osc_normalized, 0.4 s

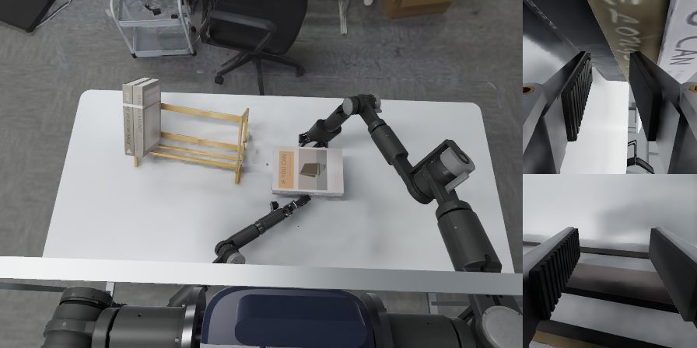R 630 -126 26, 2 25 -97, -4 -97 -26, 48. L 406 -108 66, 56 -80 -21, 5 -22 98, 26. Camera 62 51 1269, 34 0 -94, 3 -100 1

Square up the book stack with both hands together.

[-0.026, 0.002, -0.005, 0.004, 0.041, 0.003, -0.34, 0.015, 0.002, -0.002, 0.000, 0.000, 0.000, 0.32]
